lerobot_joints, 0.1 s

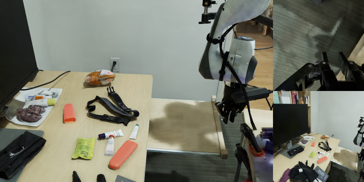R joints -61 49 -2 -129 37 176 -38, 153 -436 -66, -1 1 -100, 87 48 0, 24. Camera 315 563 631, 18 -84 -51, -98 -21 0
{"j1.pos": -61.0, "j2.pos": 48.7, "j3.pos": -2.4, "j4.pos": -128.7, "j5.pos": 37.1, "j6.pos": 176.3, "j7.pos": -37.8, "grip.pos": 28}

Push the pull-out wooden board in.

{"j1.pos": -60.2, "j2.pos": 51.5, "j3.pos": -1.4, "j4.pos": -125.3, "j5.pos": 37.4, "j6.pos": 176.8, "j7.pos": -37.3, "grip.pos": 28}
